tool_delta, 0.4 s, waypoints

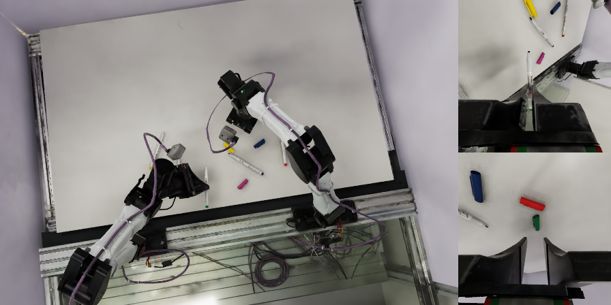R 70 1339 377, 0 100 0, -88 0 48, 31. L -76 1312 125, 70 63 34, 66 -75 2, 9. Camera 1390, 0 99 17, 100 0 0

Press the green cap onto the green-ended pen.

R506499528501500496499 L500500500500500500491
